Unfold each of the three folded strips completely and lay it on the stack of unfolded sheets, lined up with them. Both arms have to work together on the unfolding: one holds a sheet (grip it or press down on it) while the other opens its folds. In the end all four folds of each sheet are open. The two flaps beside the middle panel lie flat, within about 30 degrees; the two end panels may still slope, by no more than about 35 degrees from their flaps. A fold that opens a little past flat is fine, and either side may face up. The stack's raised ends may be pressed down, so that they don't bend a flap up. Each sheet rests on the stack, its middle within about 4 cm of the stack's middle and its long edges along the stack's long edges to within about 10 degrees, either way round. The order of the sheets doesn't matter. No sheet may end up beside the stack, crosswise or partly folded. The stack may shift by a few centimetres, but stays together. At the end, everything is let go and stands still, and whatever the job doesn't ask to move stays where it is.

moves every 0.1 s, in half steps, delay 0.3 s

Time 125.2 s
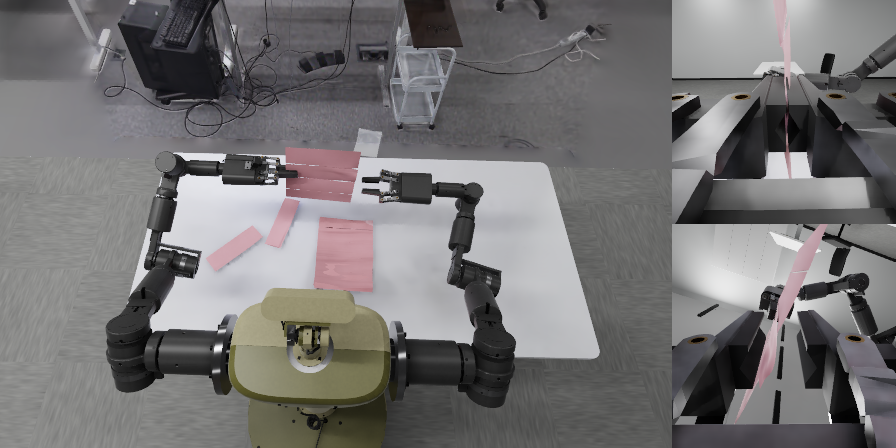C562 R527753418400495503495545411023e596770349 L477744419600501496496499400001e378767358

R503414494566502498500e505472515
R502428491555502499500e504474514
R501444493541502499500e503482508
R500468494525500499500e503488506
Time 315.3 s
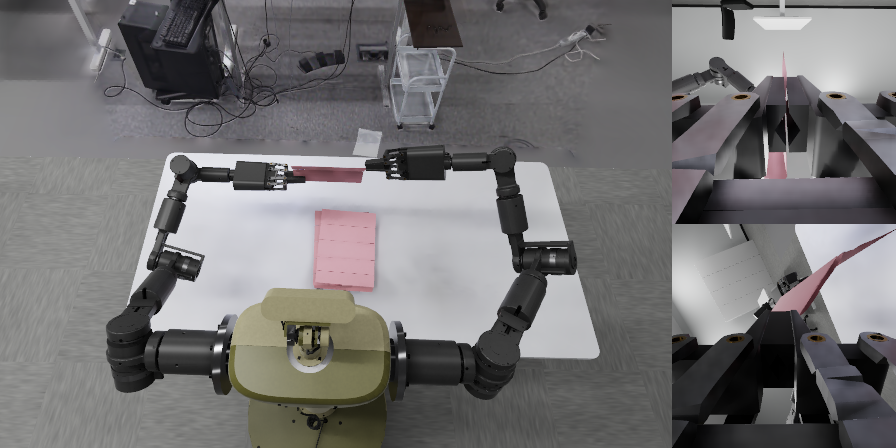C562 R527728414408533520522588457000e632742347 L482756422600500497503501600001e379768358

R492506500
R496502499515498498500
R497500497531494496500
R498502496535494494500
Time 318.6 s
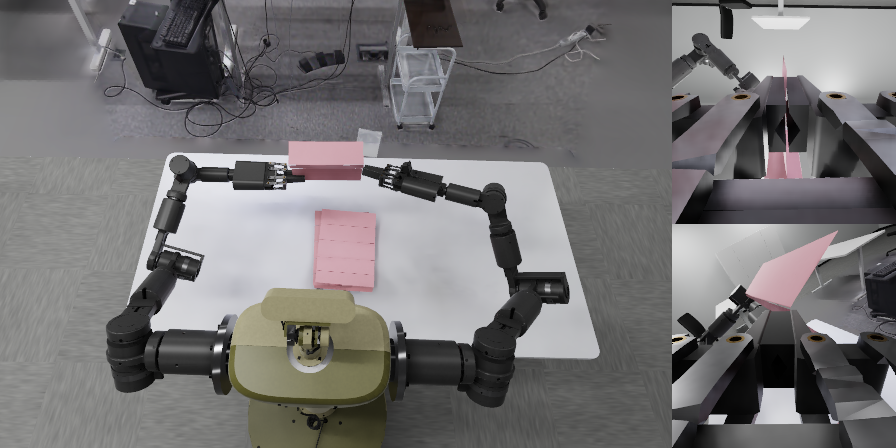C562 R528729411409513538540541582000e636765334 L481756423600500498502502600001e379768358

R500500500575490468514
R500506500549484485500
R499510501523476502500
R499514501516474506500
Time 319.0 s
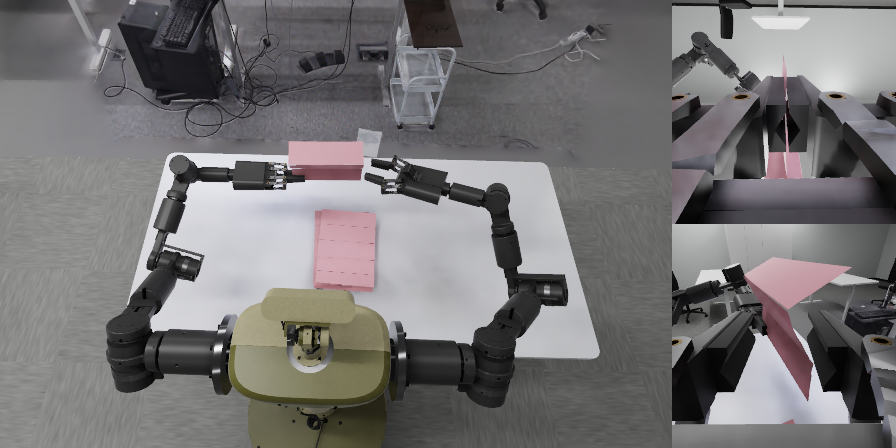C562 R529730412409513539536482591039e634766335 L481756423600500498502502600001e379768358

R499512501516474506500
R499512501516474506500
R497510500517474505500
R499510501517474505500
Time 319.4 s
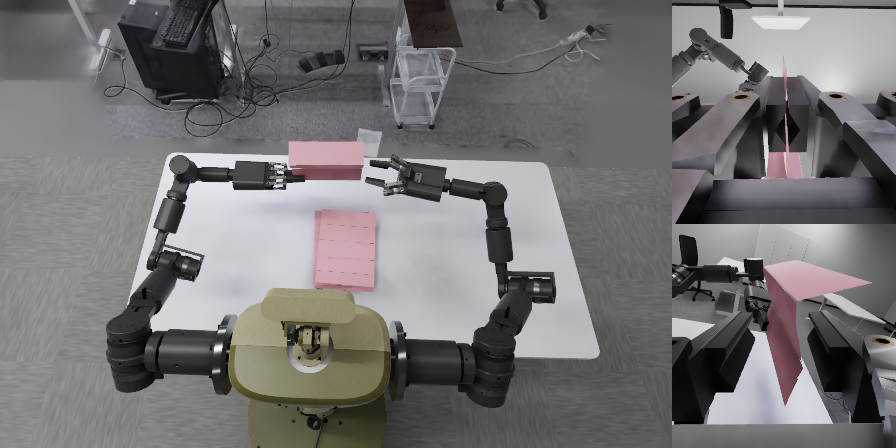C562 R529734412403507523520466592039e627768338 L481756423600500498502502600001e379768358

R499510501517474505500
R486504501509484502500
R473496500
R470498500
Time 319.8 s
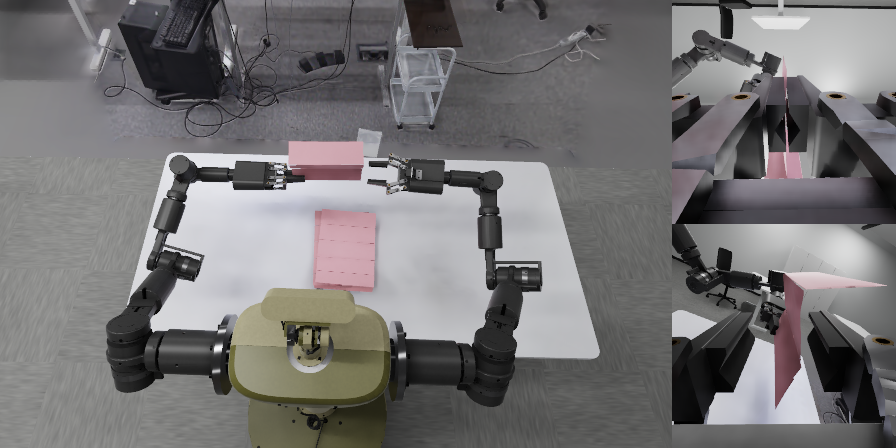C562 R529736413400502505504454588039e619765344 L481756423600500498502502600001e379768358

R472500501
R476494508492502500500
R479488514483502501500
R485486514483500501500
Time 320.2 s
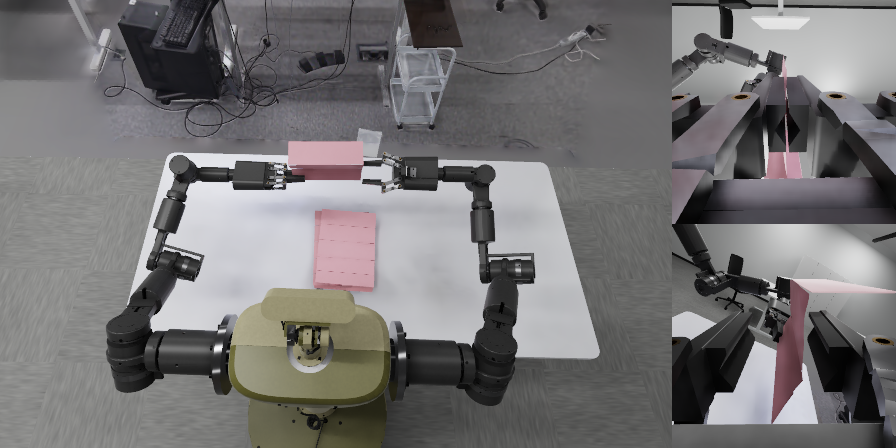C562 R524736413400501503502453588039e615763348 L481756423600500498502502600001e379768358

R490484518483500501500
R493482520483500501500
R494484519483500501500
R496480513483500501500
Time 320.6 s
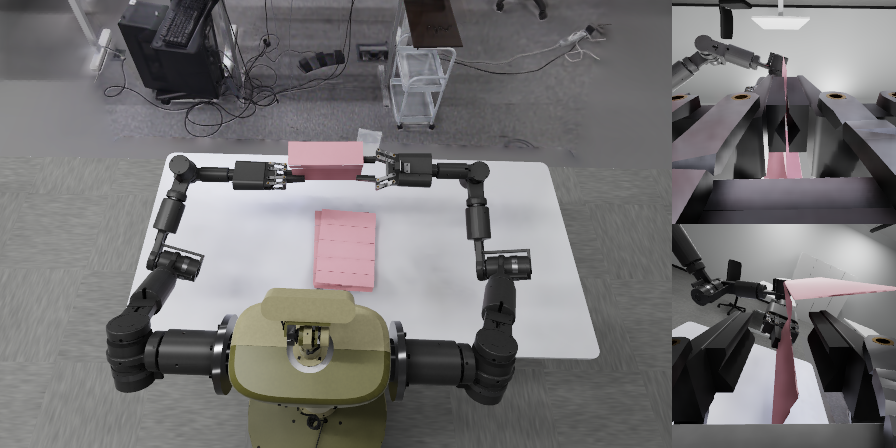C562 R520733416400501503503465594039e612760350 L481756423600500498502502600001e379768358

R499474510483500501500
R500470508483500501500
R502478507480500501479
R502486507476500500479
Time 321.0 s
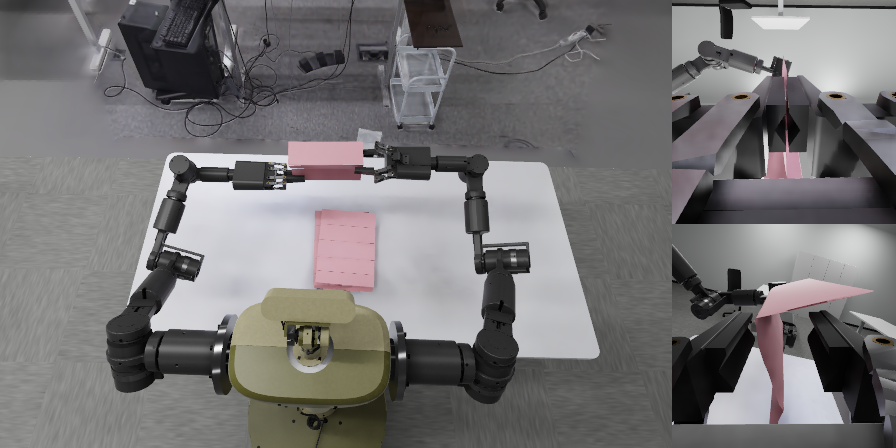C562 R519729419400501503503477597039e610756353 L481756423600500498502502600001e379768358

R500486508480500501476
R499482510486500501493
R500490506493500499500
R499496501
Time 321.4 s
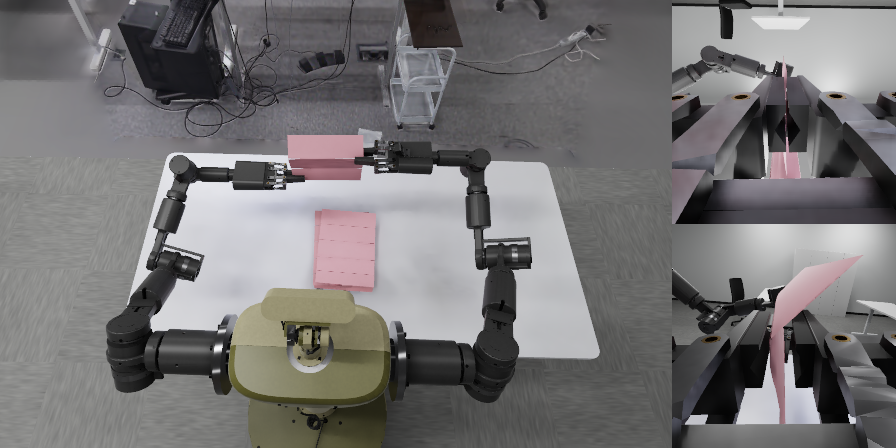C562 R520725421400501503503493600012e610752354 L481756423600500498502502600001e379768358

hold
hold
R500510500499500501509
R500520497497500500509
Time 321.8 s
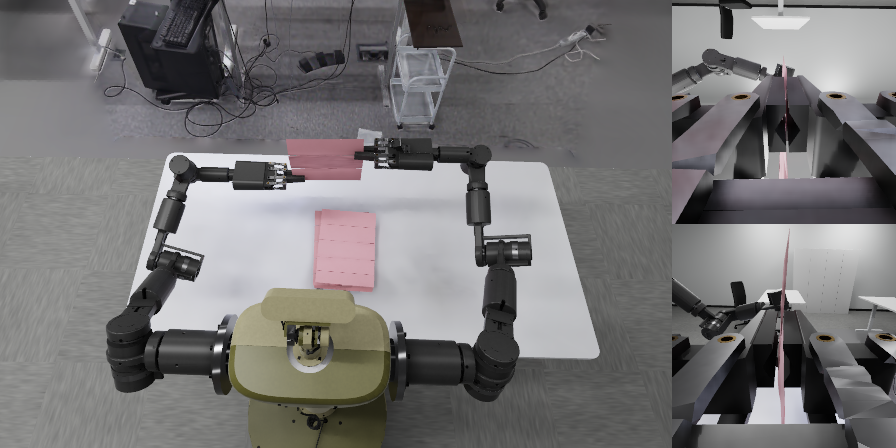C562 R520724421400501503503496600004e609750355 L481756423600500498502502600001e379768358

R500522497497500500508
R499520499
R499518499497500500500
R499516499
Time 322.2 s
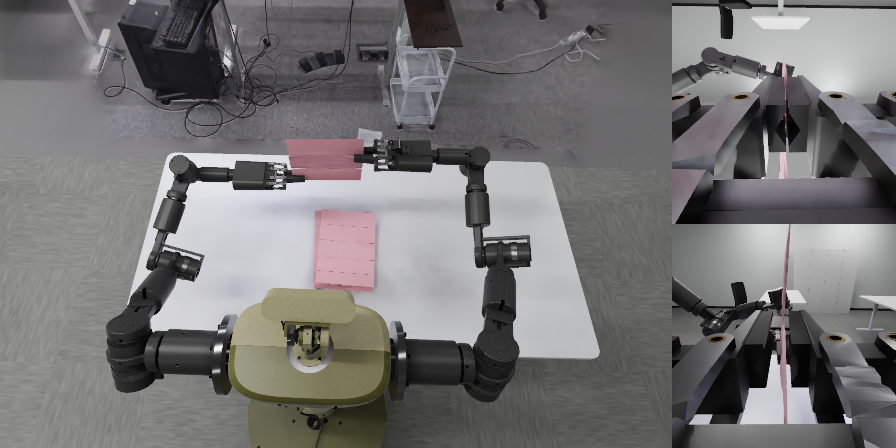C562 R519727421400501502502498600012e609752355 L481756423600500498502502600001e379768358

R499514499497502500500
R499512499
R500512500
R500510500
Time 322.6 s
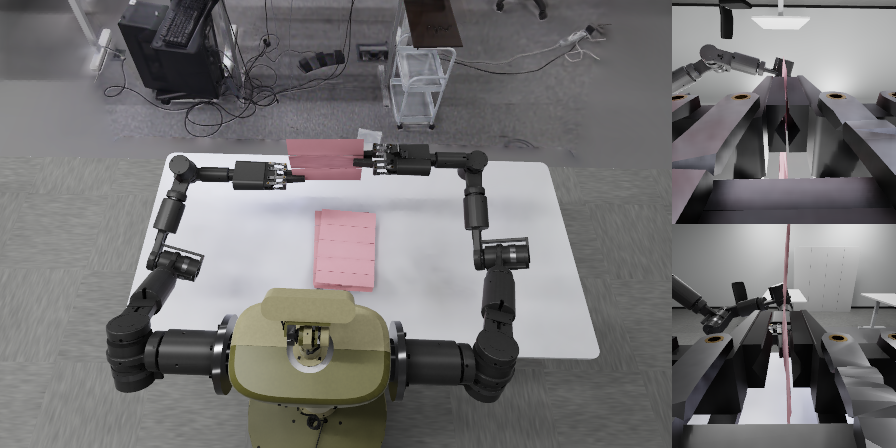C562 R519730420400501503503499600013e609754354 L481756423600500498502502600001e379768358

R499510499497500500500
R500508497
R501508499
R500506500
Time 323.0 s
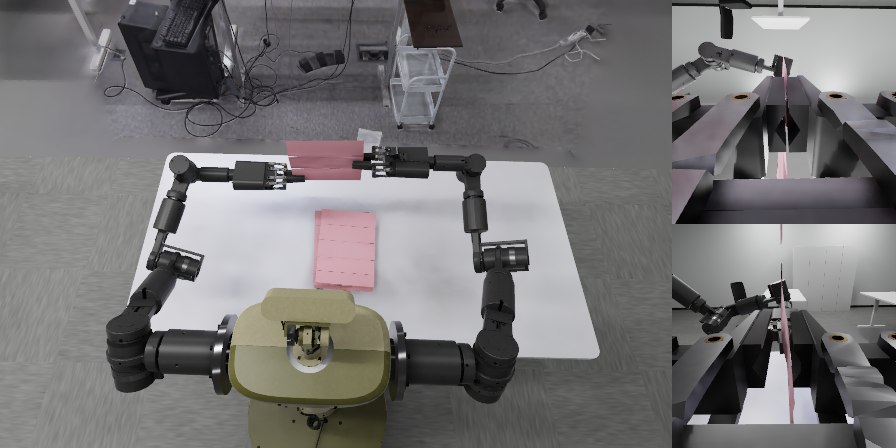C562 R518733420400501503503500600013e610756353 L481756423600500498502502600001e379768358

R500506500
R500506500
R500504500
R500504500
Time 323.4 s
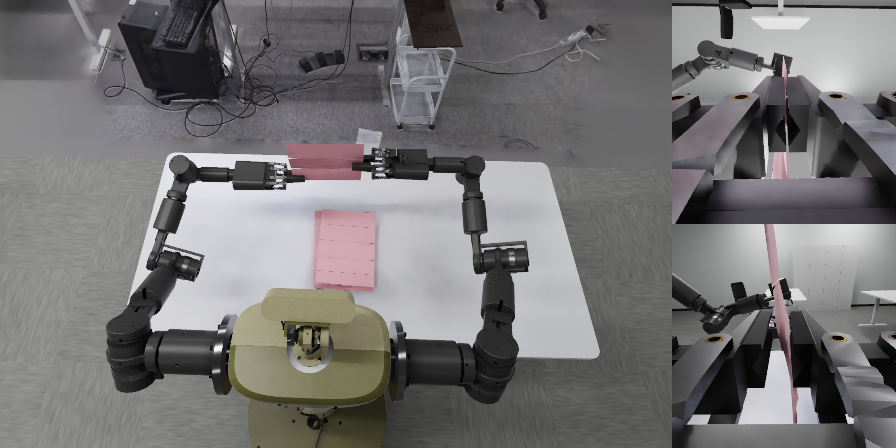C562 R518734420400501503503501600013e610757352 L481756423600500498502502600001e379768358

R499504501
R500504503
R499504501
R500504503
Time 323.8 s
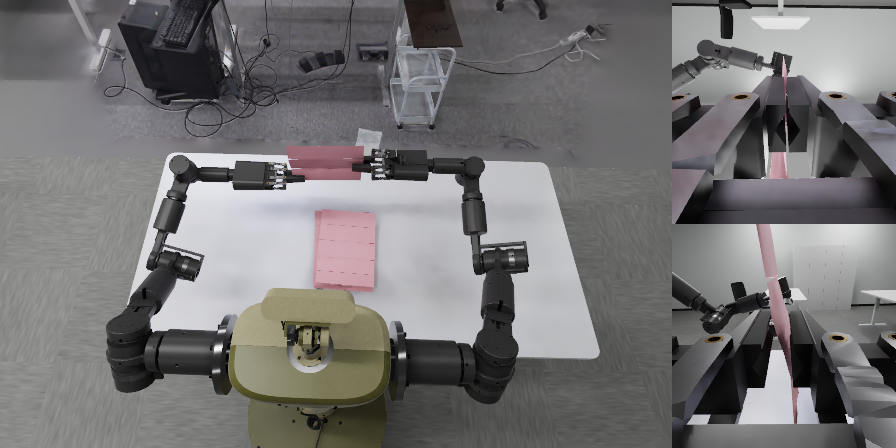C562 R518735420400501503503501600013e610758352 L481756423600500498502502600001e379768358

R500504503
hold
R499504501
R500504503
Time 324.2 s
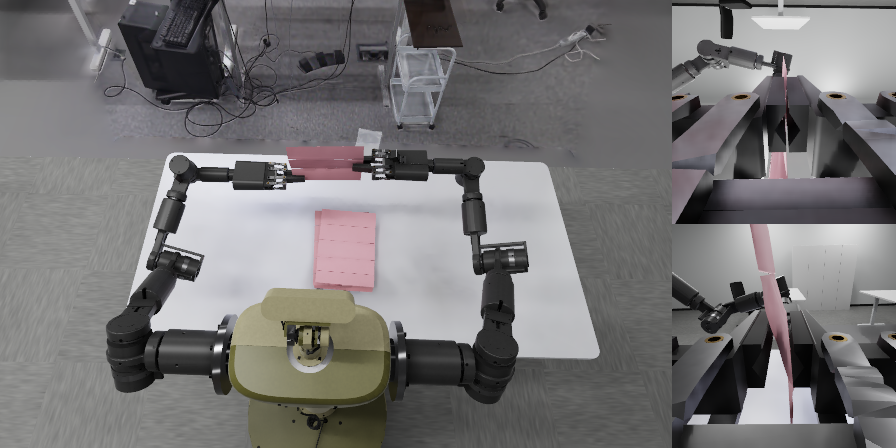C562 R519736421400501504504501600013e610758352 L481756423600500498502502600001e379768358

hold
R500500500497500500487
R499500499497500500487
R500500500500500500494
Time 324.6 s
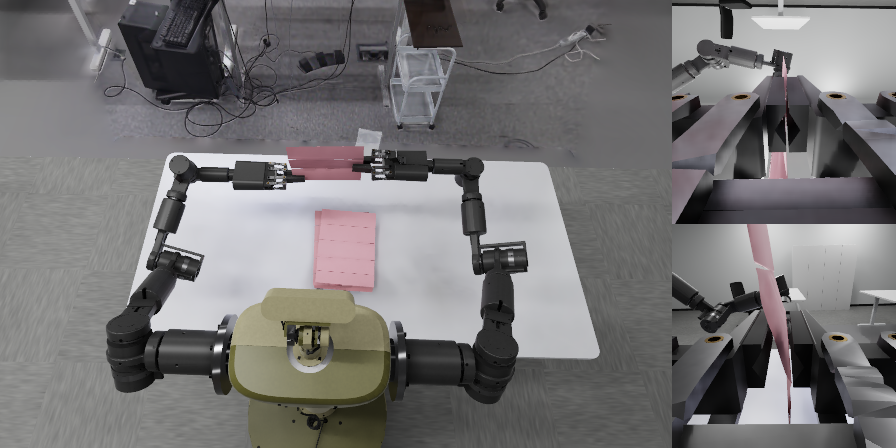C562 R519737421400501504504501600013e609758352 L481756423600500498502502600001e379768358

hold
hold
hold
hold
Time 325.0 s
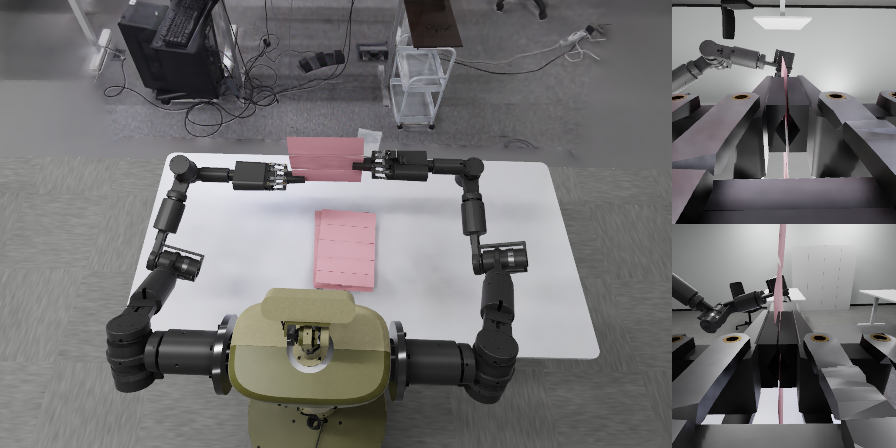C562 R519737421400501504504501600001e609758352 L481756422600500497503501600001e379768358

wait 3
L500500500500500500523
L500500500500500500523
L500500500500500500520
L500500497500500500506
L500500497
hold
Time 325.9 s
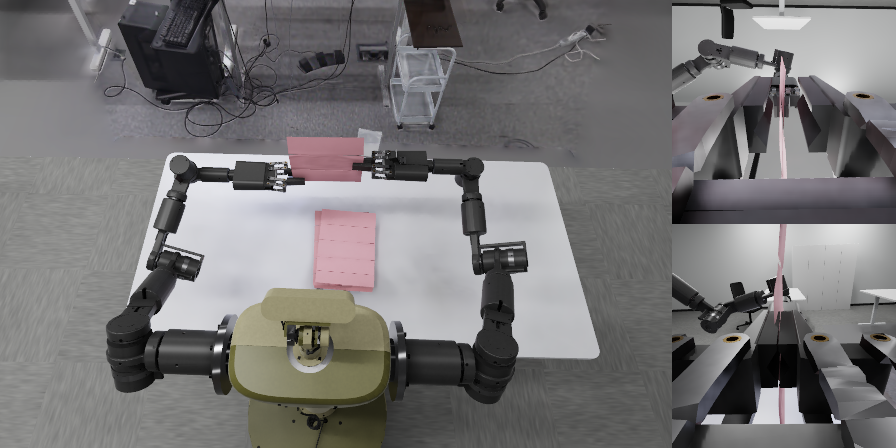C562 R519737421400501504504502600001e609758352 L481756423600500498502502600022e379768358

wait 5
L469502502e486496498
L412502499e456492492
L399500498e447492490
L446500500e473494494
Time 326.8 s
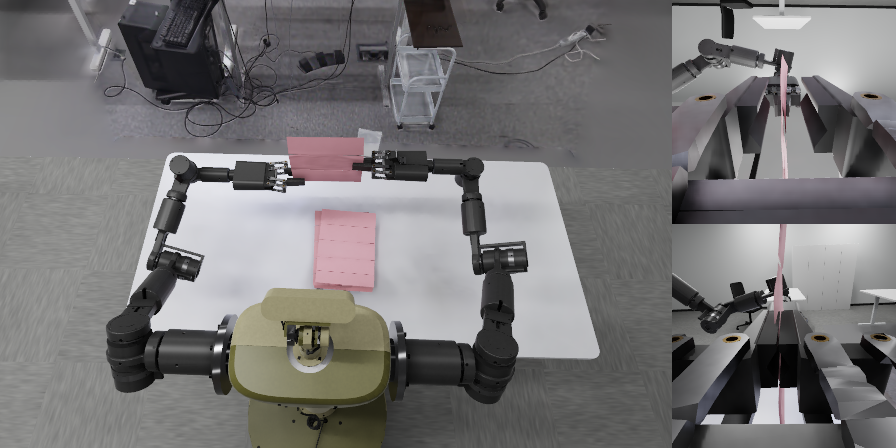C562 R519737421400501504504502600001e609758352 L479756422600500498502501600022e377768357

L490500499
hold
hold
hold
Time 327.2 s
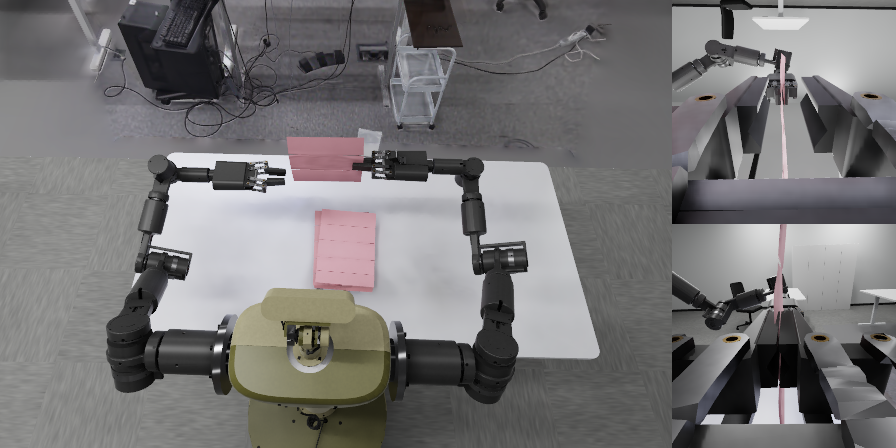C562 R519737421400501504504502600001e609758352 L466756423600500498502502600022e371768356

L500500500547500499477
L500500500593500498477
L500500500602500498486
L500500500602500498500
L500500500602500498500
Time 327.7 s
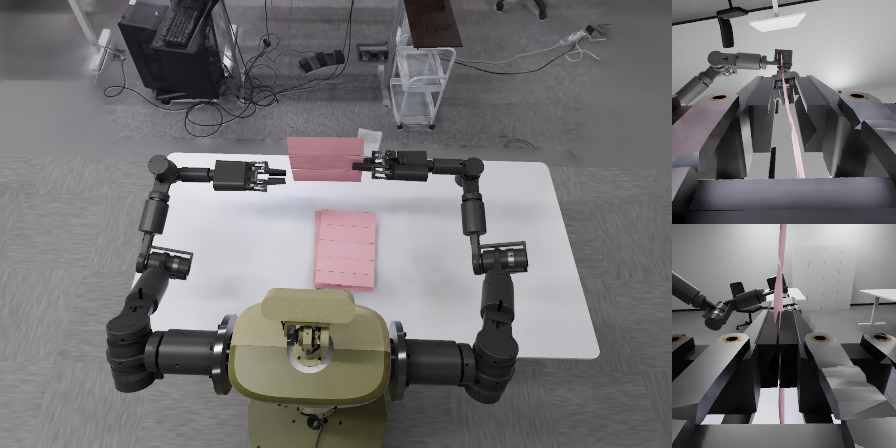C562 R519737421400501504504502600001e609758352 L467756422600500498502466594000e373768356

L500500500600500499500
L500500500602500498500
L501500499602500498500
R498506496 L501506493558500498500
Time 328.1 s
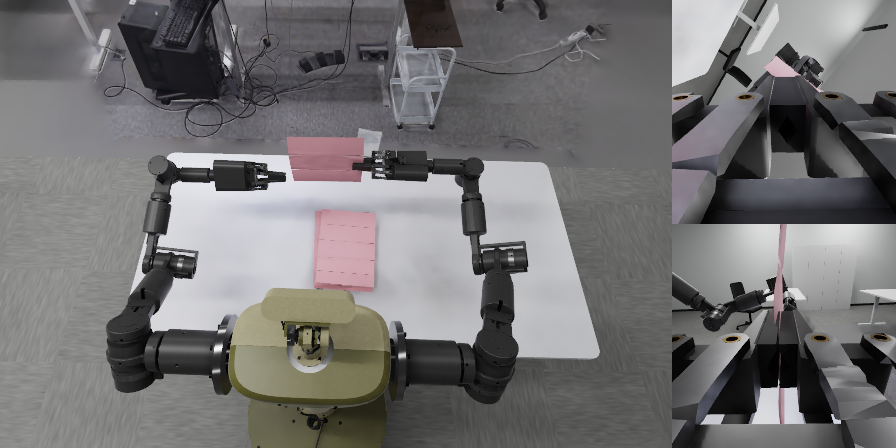C562 R519737421400501504504502600001e609758352 L467756422600500498501409542000e376770356

R500512492 L499512489517500499500
R500516492 L499514489506500500500
R501514493 L499512489506500500500
R501512493 L499512489506500500500
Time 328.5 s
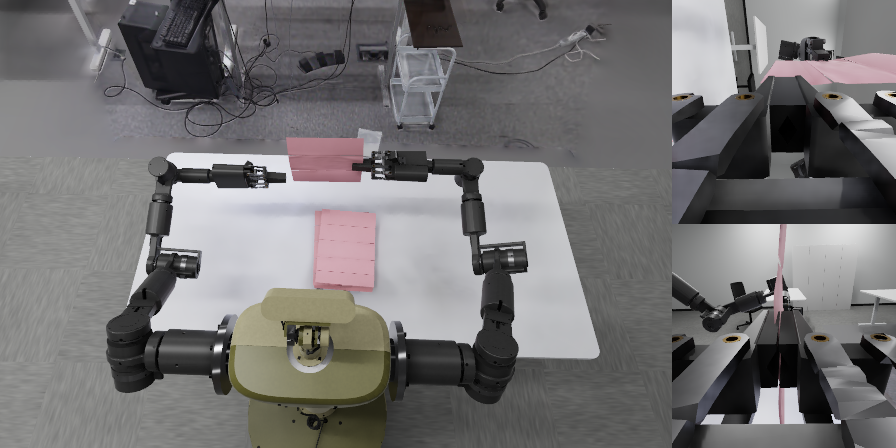C562 R518738420400501503503501600001e609759352 L467757421600500497499400496000e378771355

R500510494 L500510492506500500500
R498510496 L501508493
R501508496 L501508493503500500500
R501508496 L498508493
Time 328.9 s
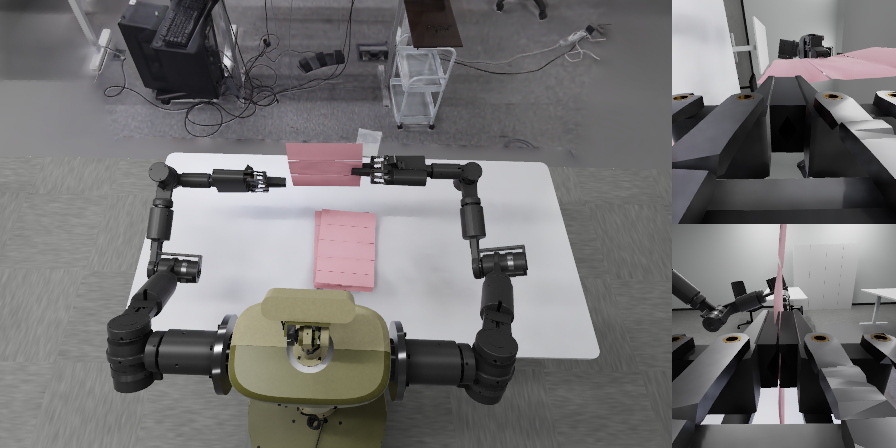C562 R518740418400501503503501600001e610761350 L466759419600499497499400492000e378774353

R500506497 L500508494503500500500
R500506497 L500506494
R500506497 L498506496503500500500
R500506497 L500504497
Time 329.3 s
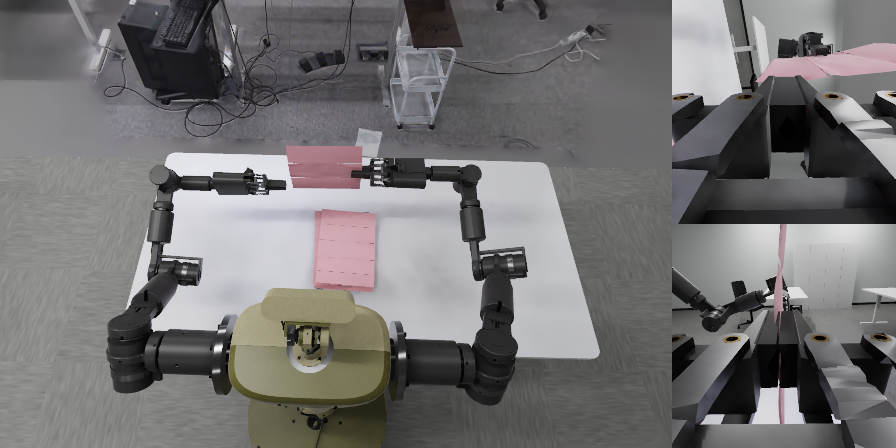C562 R518742418400501503503502600001e610763349 L467761417600499497499400490000e378776352

R500504497 L500504497503500500500
R500504497 L501504496
R500504497 L501504496
R501504499 L498504496503500500500
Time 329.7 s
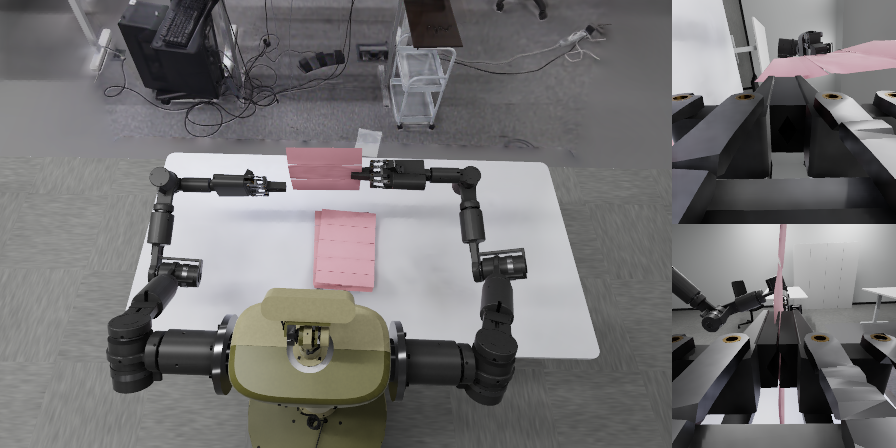C562 R518743417400501503503502600001e611764349 L466762417600499497499401488000e378777351

R501504499 L500504497
R500504497 L500504497
L500504497
R500504497 L500504497503500500500
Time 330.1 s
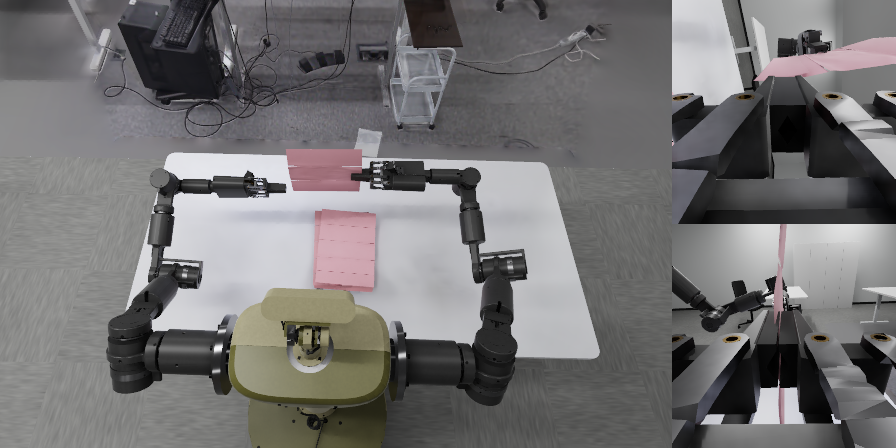C562 R518744416400501503503502600001e611764348 L466762416600499497499401487000e378778350

R500504497 L500504497
R501504499 L500504497
L500502497
hold
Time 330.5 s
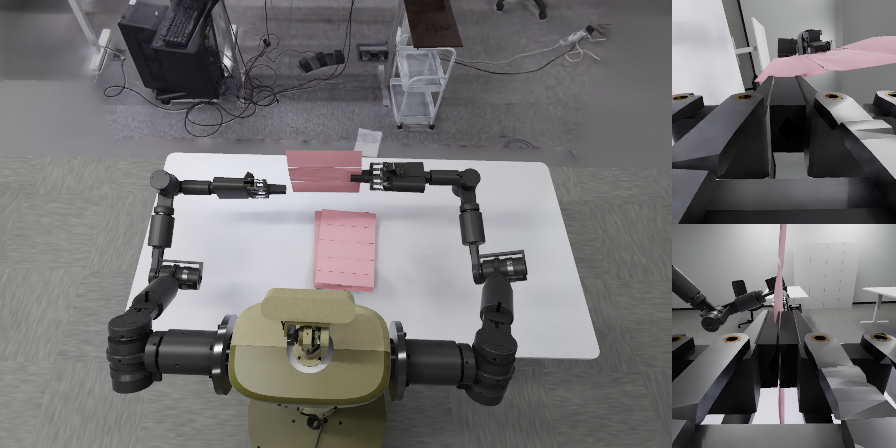C562 R518745416400501503503502600001e611765348 L466763415600499497499401486000e378778350

hold
hold
hold
L500500500530500500500
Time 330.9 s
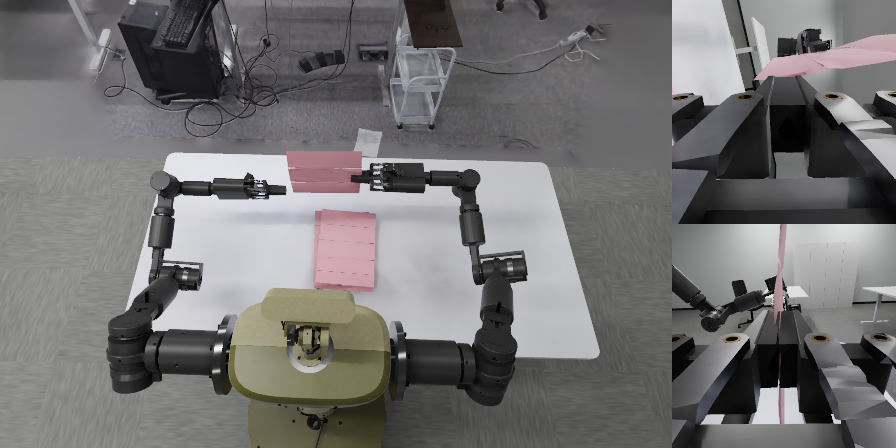C562 R518745416400501503503502600001e611765348 L466763415600499497499401486000e378779349

L500502500558500498500
L500500500564500498500
L501500499564500498500
L506508503545498489500
L512516508524498479500
L510516507512498484500
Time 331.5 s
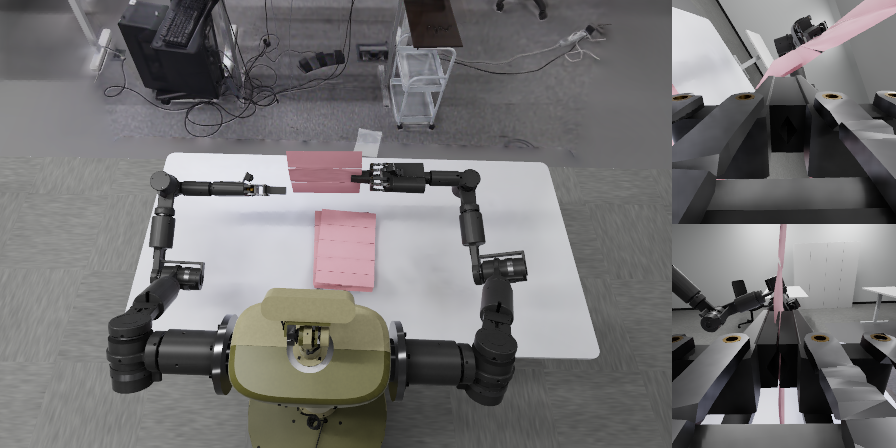C562 R518745416400501503503502600001e611765348 L466764415600499497498419442000e380779349

L512514505512498484500
L512516508519498479500
L512514505513498482500
L512510505512498484500
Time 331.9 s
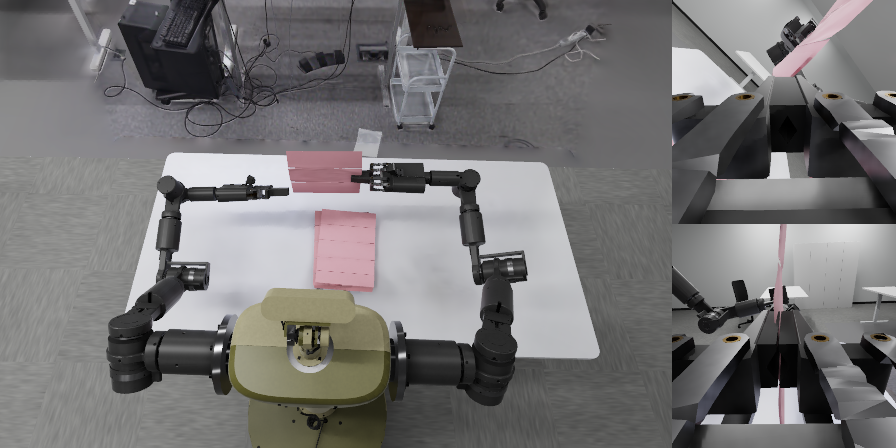C562 R518745416400501503503502600001e611765348 L468767416599487498489430430000e384780349

L510512507515498484500
L510510507512498484500
L506504505509498487500
L509500502503500494500
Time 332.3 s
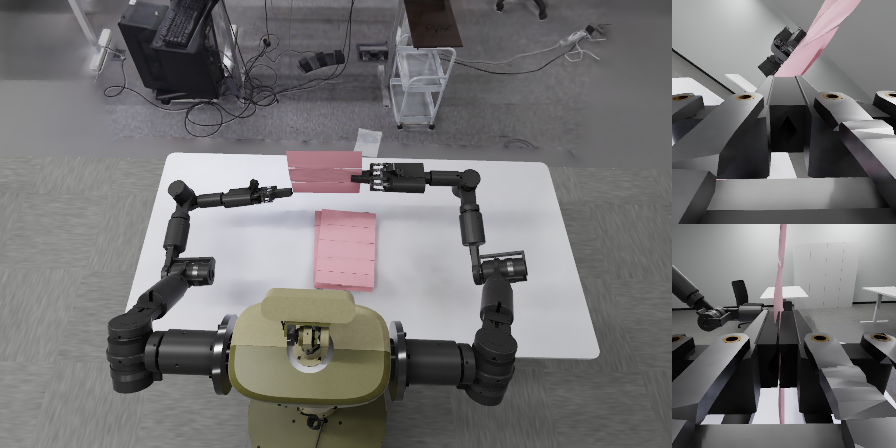C562 R518745416400501503503502600001e611765348 L471771418597475497482440422000e388776353

L510492501
L511494499
L511494499
L508496500
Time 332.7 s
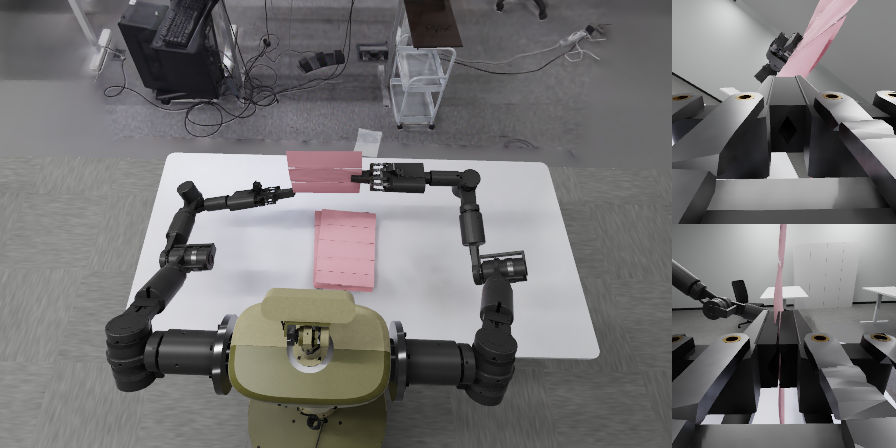C562 R518745416400501503503502600001e611765348 L472771418595469497479445419000e389769358

L508496500
L508496500
L506496500
R499504499 L503498500484504499500
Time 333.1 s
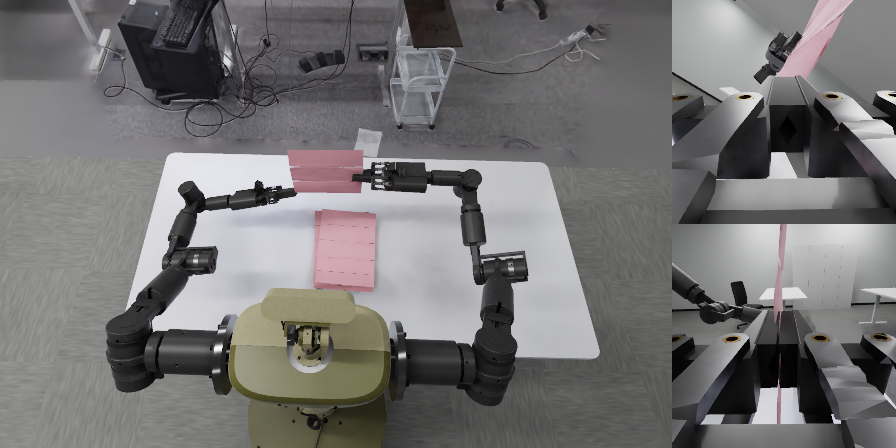C562 R519744416400500504504502600001e612765348 L474771418595470497480444420000e390771356

R499504499 L501500499467506500500
R497504497 L503500497465506500500e504540469
R499504499 L503502497466506499500
R499504499 L501502499465506500500
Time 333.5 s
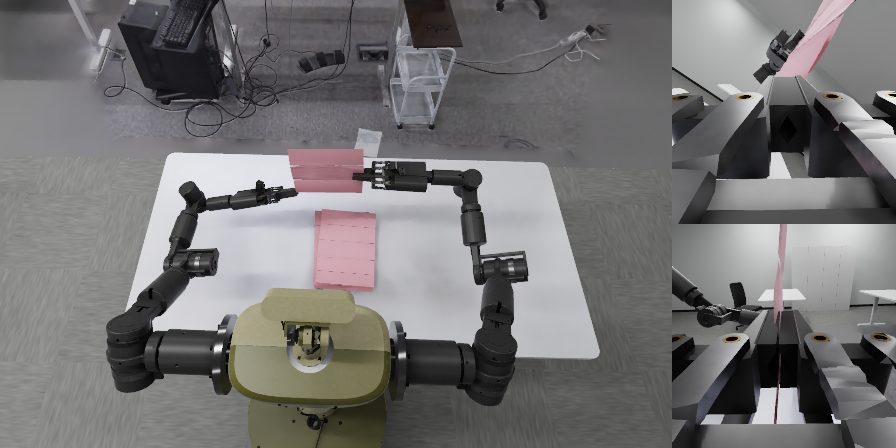C562 R519743417400500504504501600001e612765348 L474771418595470498478434428000e390774354

R499504499 L503500497465506500500
R499504499 L503500497466506499500
R499504499 L503502497464508498500
R499504499 L503500497463508499500
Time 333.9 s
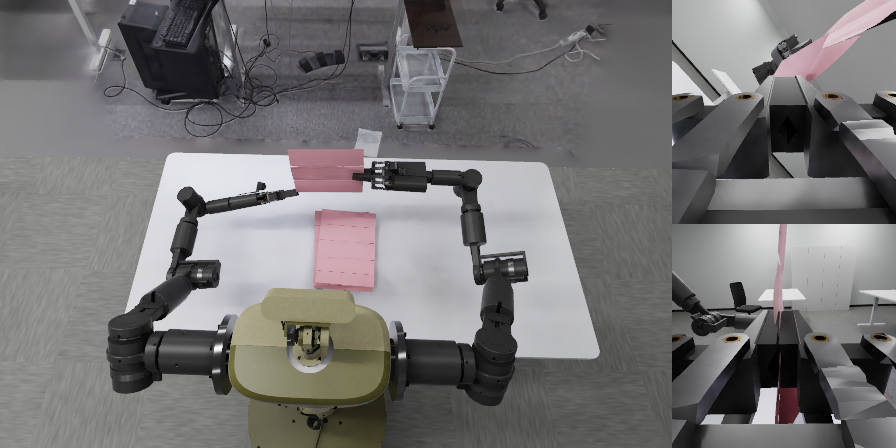C562 R519743417400500504504501600001e612765347 L475771418596470502476417449000e391781349

R499504499 L501500499465506500500
R497504497 L501500496466506499500
R497504497 L501500496464506498500
R499504499 L501500496464506498500
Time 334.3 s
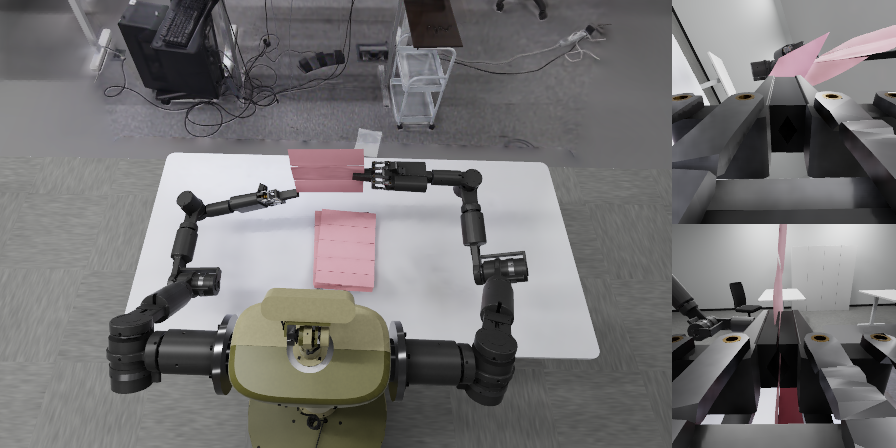C562 R519744417400500504504501600001e612765347 L475771418596471505473407475000e391785344

R499504499 L501500496466506499500
L503500497466506499500
L503500497466506499500
L501500496464506498500
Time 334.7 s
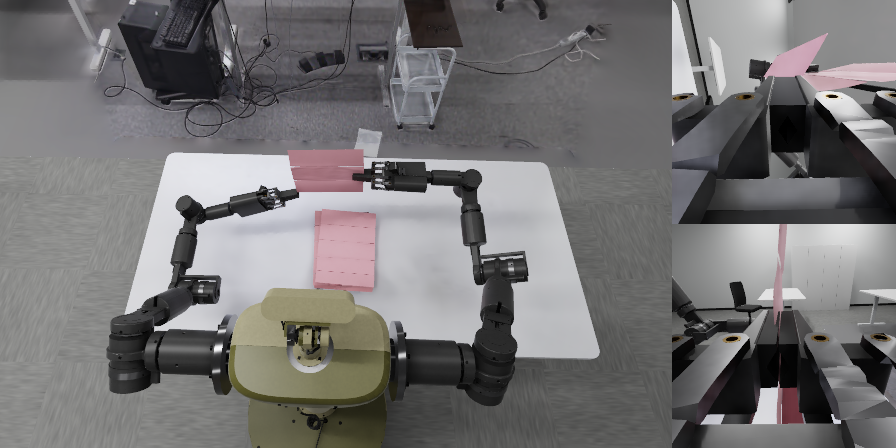C562 R519744417400500504504501600001e612765347 L475771417596472509472404502000e390789340

L501500496464506498500
L501500496464506498500
L501498496466506499500
L501498496466506499500
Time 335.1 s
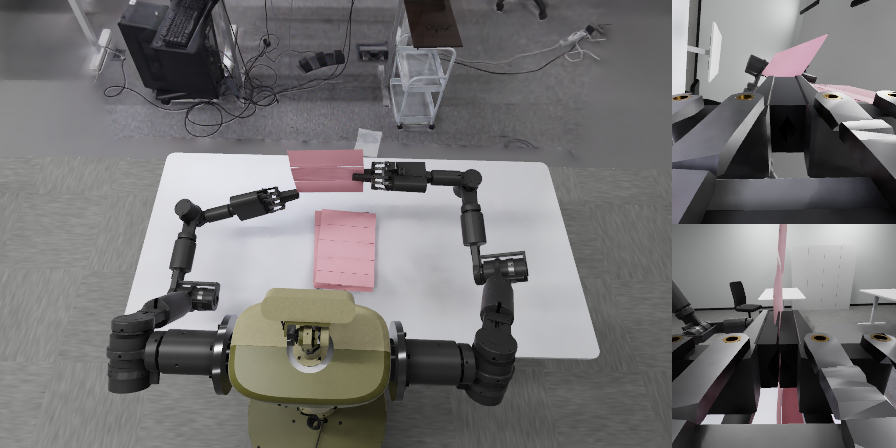C562 R519744417400500504504501600001e612765347 L475771417596473512471409529000e389792337

L501500496464506498500
L503500497480502498500
hold
hold
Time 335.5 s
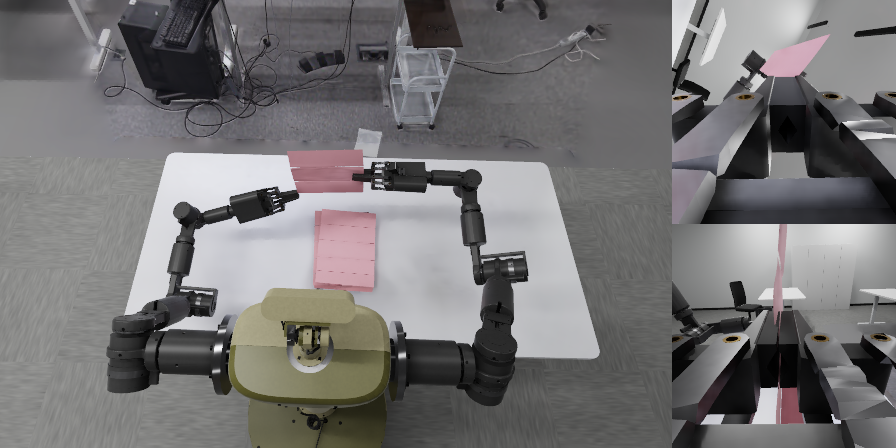C562 R519744417400500504504501600001e612765347 L475771416596476515471421554000e387793334

hold
hold
L489500501
L476502500
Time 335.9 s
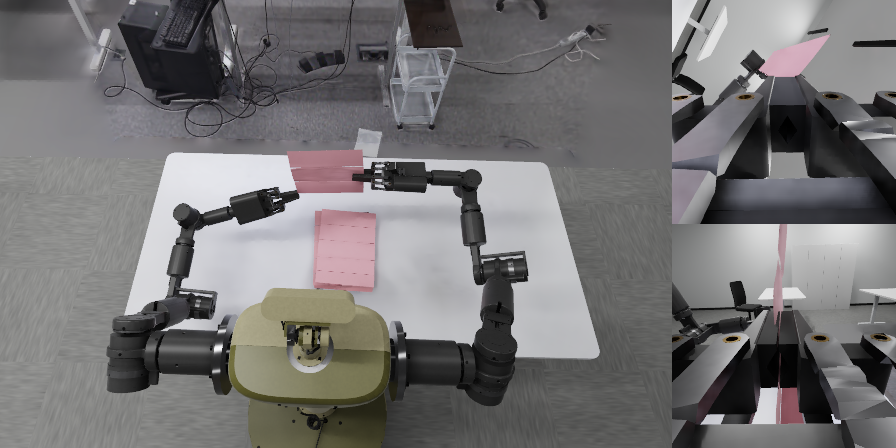C562 R519744417400500504504501600001e612765347 L476771416596476516471422555000e386794333

L473500500
L486500501466510493540
L497500500430518488540
L500500500420520487535
L500500500420520487515
